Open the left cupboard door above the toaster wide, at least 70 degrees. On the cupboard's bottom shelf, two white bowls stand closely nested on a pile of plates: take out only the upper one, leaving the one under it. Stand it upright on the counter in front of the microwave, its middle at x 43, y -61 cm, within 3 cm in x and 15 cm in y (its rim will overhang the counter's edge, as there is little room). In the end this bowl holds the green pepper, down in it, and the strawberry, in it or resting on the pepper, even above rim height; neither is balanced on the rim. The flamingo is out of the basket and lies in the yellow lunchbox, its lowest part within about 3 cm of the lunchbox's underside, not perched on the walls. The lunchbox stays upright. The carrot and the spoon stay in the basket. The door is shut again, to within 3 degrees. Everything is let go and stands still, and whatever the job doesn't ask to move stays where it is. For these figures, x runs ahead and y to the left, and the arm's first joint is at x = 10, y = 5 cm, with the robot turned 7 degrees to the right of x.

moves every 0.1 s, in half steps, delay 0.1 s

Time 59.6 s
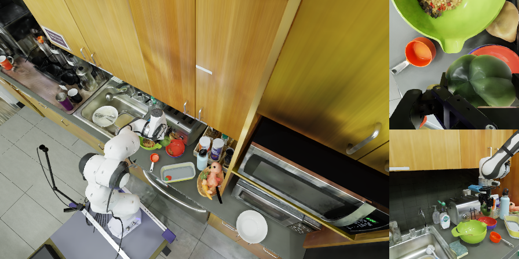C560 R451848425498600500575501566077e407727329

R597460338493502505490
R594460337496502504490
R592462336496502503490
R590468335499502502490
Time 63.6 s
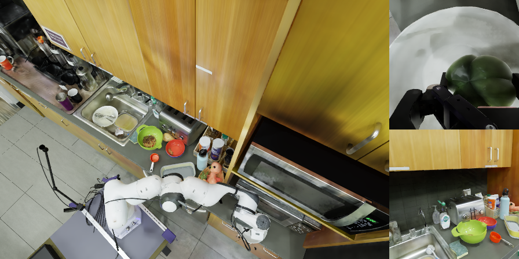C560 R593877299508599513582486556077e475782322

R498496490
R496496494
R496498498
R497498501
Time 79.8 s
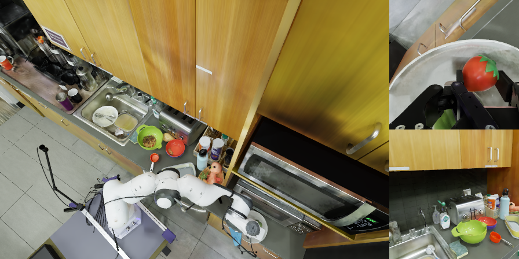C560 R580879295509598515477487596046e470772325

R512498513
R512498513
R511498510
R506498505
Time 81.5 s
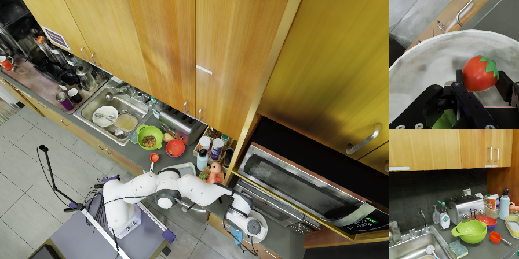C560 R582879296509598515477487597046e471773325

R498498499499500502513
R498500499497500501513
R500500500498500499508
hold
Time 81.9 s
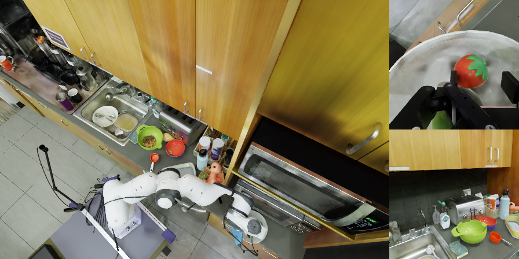C560 R582879296509599515477487597059e471773325

hold
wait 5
R498478499
R496454498
R488414501500496500500
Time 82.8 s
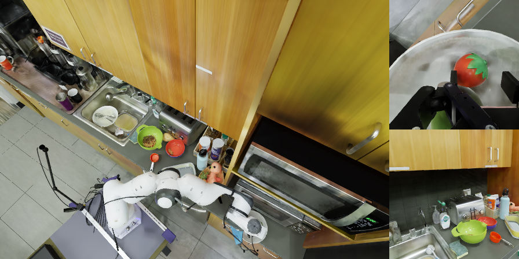C560 R582878296509599514477488597059e470772326

R480380508502492501500
R446366518500476500500
R416366525499460497500
R373382539498440495500
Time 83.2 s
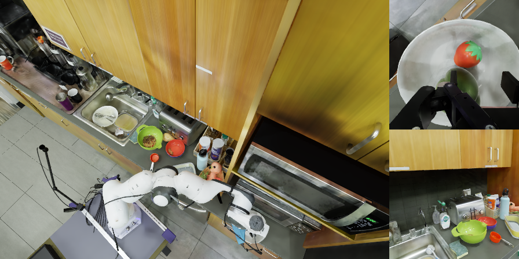C560 R582863295510599510471493596059e466765327

R342398550498426495500
R325420571499424493506
R319434588503426490506
R317452605504432488505e310364429
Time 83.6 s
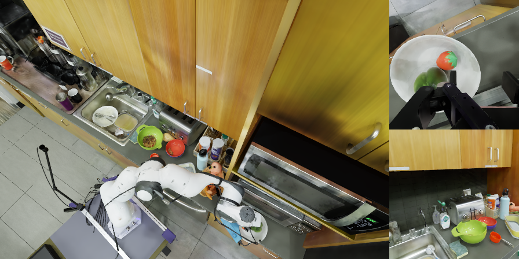C560 R565847300509599507442499582062e450747329

R318462616506436488500e305382399
R322466625509440487500
R329464631511444483500
R350466642511450483500
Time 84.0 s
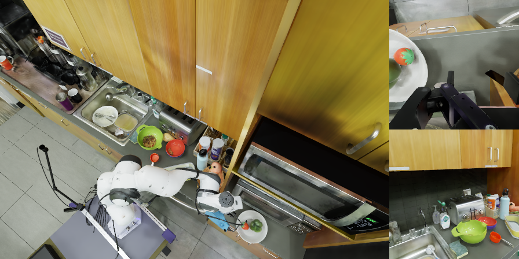C560 R540843316510599506418504557065e425731319

R370468652511456483500
R411480663510464485500
R445490667507470486500
R481502654503478486500
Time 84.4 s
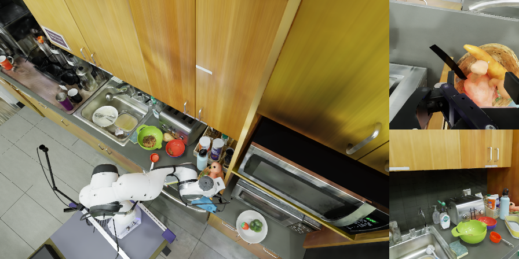C560 R525840337514598511409508541065e411727309

R505512641499484488500
R517514607498490490500
R524514581498494495500
R527508545
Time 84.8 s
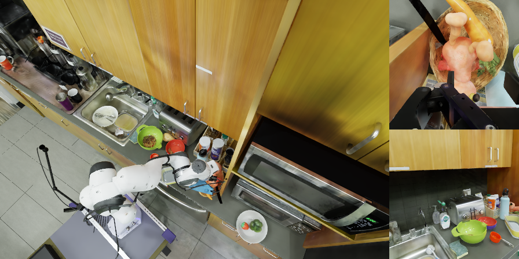C560 R522842359518598513406513531065e412726312

R527500522
R525496508
R520494505
R514496503
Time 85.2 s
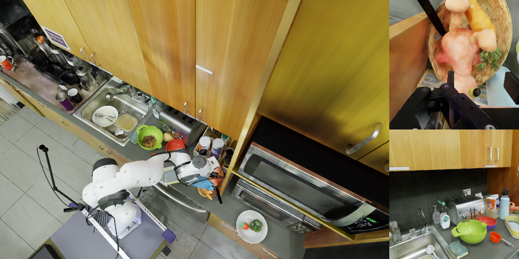C560 R524842363519597513406514531065e414727316

R509500500
R504502497
hold
hold
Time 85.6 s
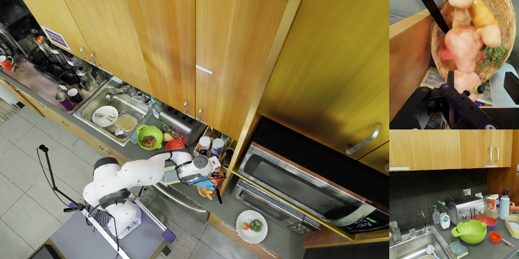C560 R526842364519597513406514532065e415727317

hold
hold
hold
hold
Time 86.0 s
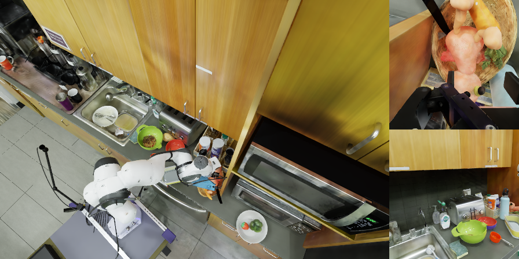C560 R526842363519597513406514531065e415727317

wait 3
R506518510
R514538521
R528566532
R540588540
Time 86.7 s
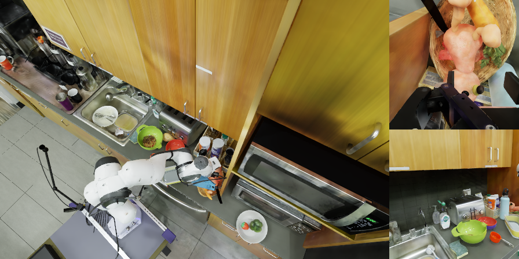C560 R526844365518597515406513531065e416728320

R545604540
R546610537
R543602526495500497500
R538590517
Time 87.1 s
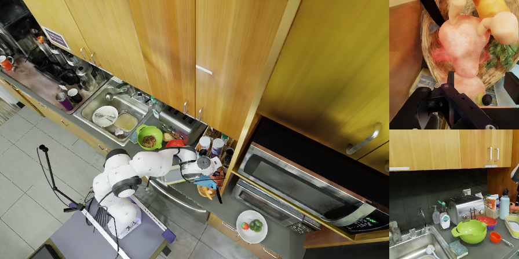C560 R529858371517597515406512531065e424732331

R533566510
R529546505
R522528505
R518518505
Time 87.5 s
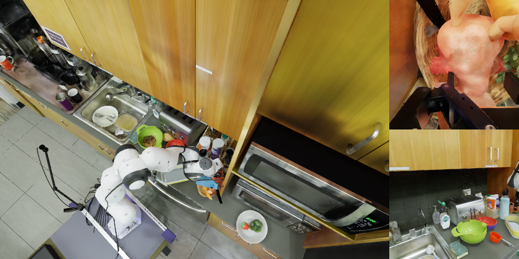C560 R532869372517598513406513531065e431737339

R513508505499500497460
R512502504499500497460
R510498503499500497460
R508496502499500497460
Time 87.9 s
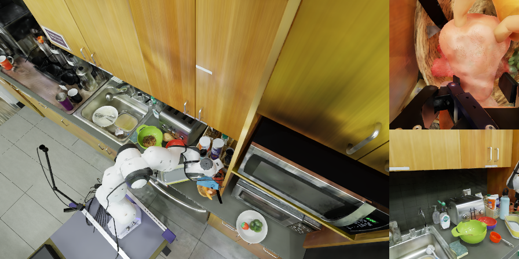C560 R533871372518598513406513531049e433738340

R506496501499500497460
R504496500499500497466
R503496499499500497475
R501494498500500500483
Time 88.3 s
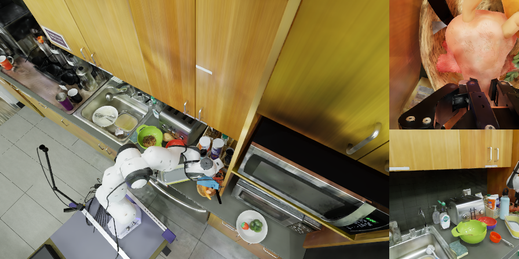C560 R534870373518597514406513531014e433738340

R501494498500500500487
R501494498500500500487
R501494498500500500487
R500494500
R500494500
R500494500
R500496500
R498496499
R498496499
R498498499
R496498498
R496498500
R496498500
R496498500
R496498500
R496500500
hold
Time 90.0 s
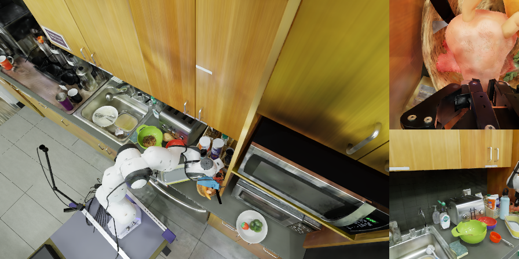C560 R534870373519597514406513532013e432738340

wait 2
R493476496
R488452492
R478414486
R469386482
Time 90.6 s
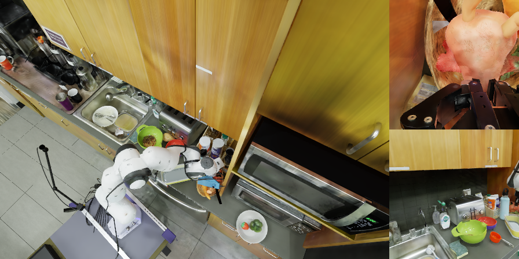C560 R534865372518598512406514530013e429736337

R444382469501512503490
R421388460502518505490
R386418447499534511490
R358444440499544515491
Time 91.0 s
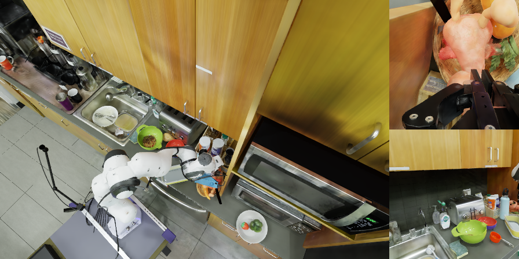C560 R527849365517598508408513536001e419729324

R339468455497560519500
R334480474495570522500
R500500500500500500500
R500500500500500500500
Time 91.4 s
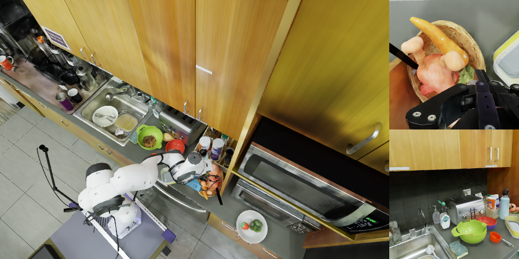C560 R507845359508600502418505557001e409726310

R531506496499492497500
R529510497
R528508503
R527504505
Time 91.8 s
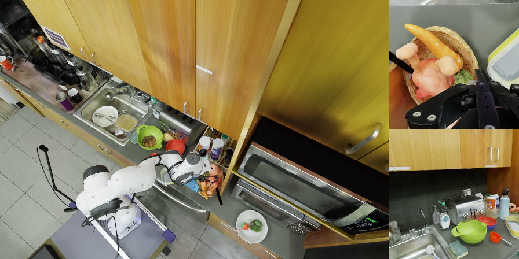C560 R506845358507600502417504556001e408726308

R528504507
R526502506
R524504505
R517504506
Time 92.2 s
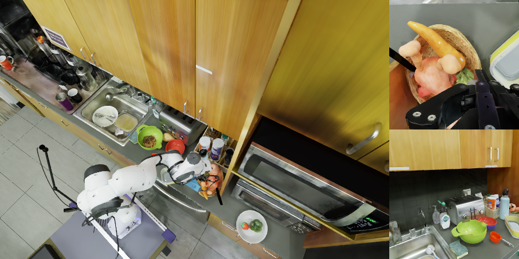C560 R508845359508600501417506555001e409726309

R509504505
R503502504
R498500504
R496498503
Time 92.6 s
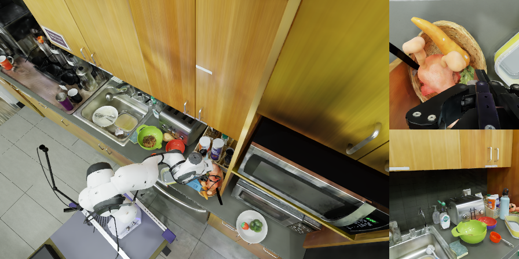C560 R510846359508600501417506555001e410726311

R495496502
R496496500
R496496500
R511498505499490493540
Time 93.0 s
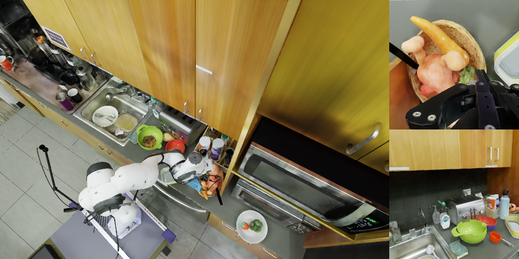C560 R510846359508600502417506555001e410726311

R525498513497480487540
R548502520496464478540
R566508524492452471540
R565512522489450472540
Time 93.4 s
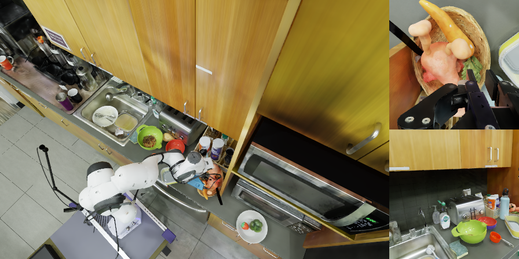C560 R516844362517598505411513543028e411726313

R560516519488454474536
R546514514489464481528
R538510510490472484519
R528506507492480489511
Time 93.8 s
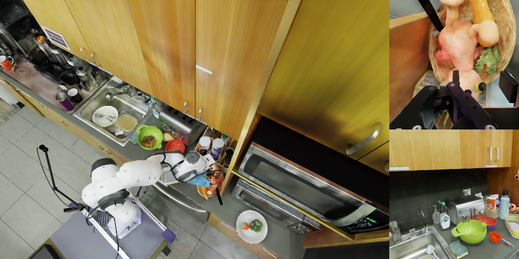C560 R522846365526596506406523527058e413727316

R522504505493486492500
R515502501494490495500
R511502501494494495500
R507502499495496497500
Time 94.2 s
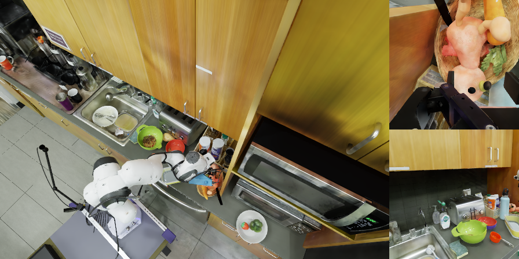C560 R525846366529596506406527520065e415727318

R505502498495496497500
R505502498
R505502498
R504502500
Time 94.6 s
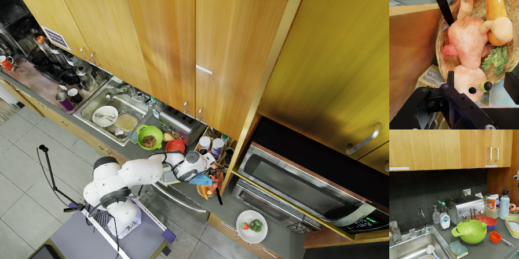C560 R525846366529595506406528518065e415727318

R504502502
hold
hold
hold
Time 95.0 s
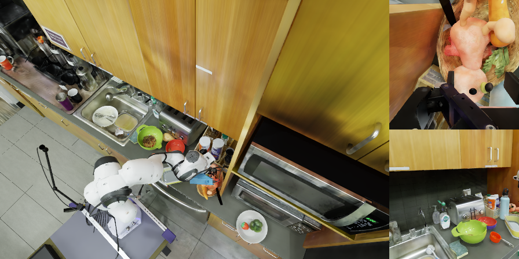C560 R525847366530595505406529517065e415727319

hold
hold
R506524505504504502500
R516548513504504504500
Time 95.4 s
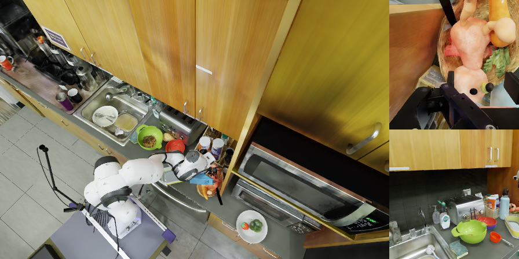C560 R526847366530595505406529518065e416728320

R524582519506504505500
R534606522504502506500
R537612519
R537610516
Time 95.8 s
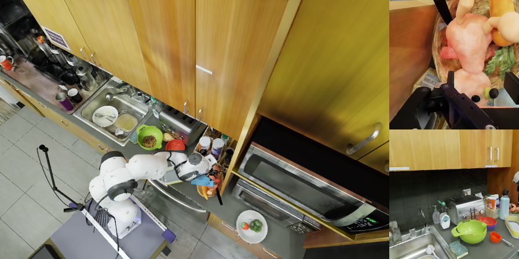C560 R528856368528596507406526522065e421730327

R532588512
R527568505
R521542502
R514526503
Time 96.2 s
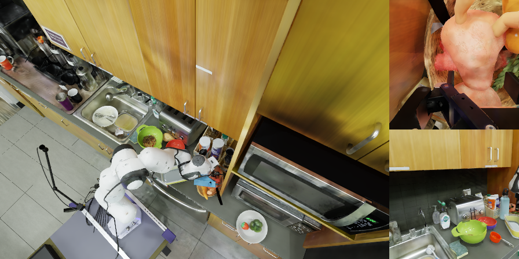C560 R532870370528596505406526522065e429736339

R508512502504498502460
R502508501505498503460
R497506501505498503460
R497504501504496502460
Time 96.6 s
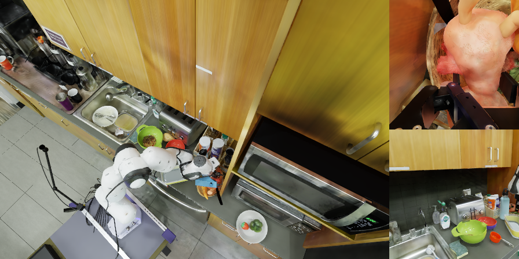C560 R533871370528596505406526522049e431738340

R497500501504496502460
R496498500504496502466
R496496500504498502475
R496494500502498501483
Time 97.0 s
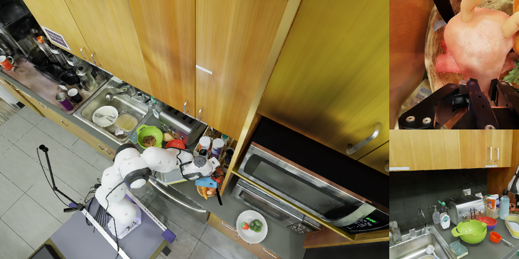C560 R533872370528596506406526521013e431738340

R496494500502498501487
R496494500502498501487
R496494500502498501487
R496494500
R496494500
R496494500
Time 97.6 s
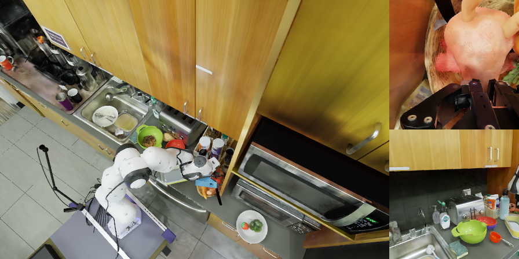C560 R533872370528596506406526521013e431738340

R496494500
R496496500
R494496499
R494498499
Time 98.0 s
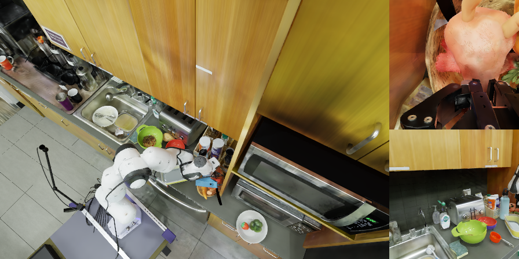C560 R534871370528596506406526521013e431737340

R494500499
R492502498
R492502498
R494502499
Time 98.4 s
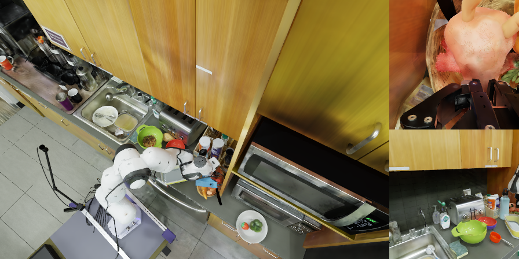C560 R533871370528596507406526521013e431737340

R496500500
hold
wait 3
R496478496
R493454492
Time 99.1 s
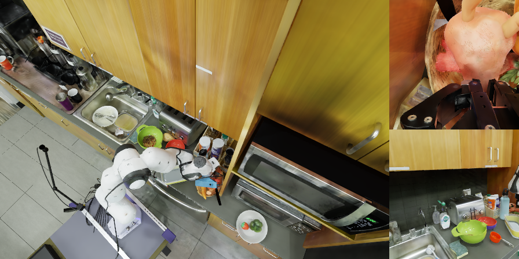C560 R533871370527596507406525521013e430736338

R488420485
R482396478
R462386469499510502490
R442386464500516504490
